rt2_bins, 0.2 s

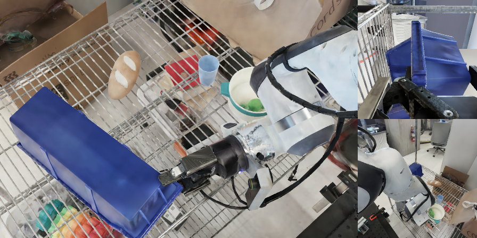R 554 208 125, 18 98 0, -2 0 100, 78. Camera 337 332 855, 38 -28 -88, -60 -80 0

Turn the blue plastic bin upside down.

0 128 128 120 128 127 128 76
